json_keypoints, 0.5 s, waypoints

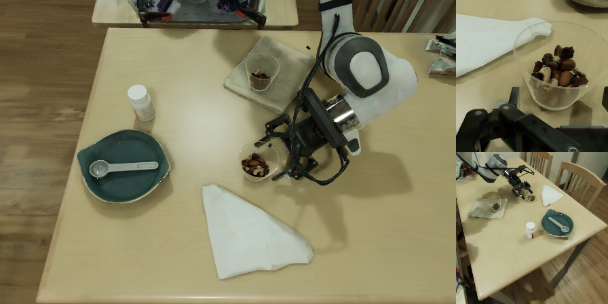R 666 175 23, 33 -80 -50, -92 -39 3, 88. Camera 946 76 641, -45 2 -89, 1 100 2
{"arm": {"points": [626.5, 271.0, 83.7, 715.3, 196.2, 22.0, 616.4, 153.9, 24.8]}}

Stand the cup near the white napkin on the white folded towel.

{"arm": {"points": [633.7, 252.0, 82.6, 722.9, 179.3, 22.3, 633.0, 136.7, 22.8]}}
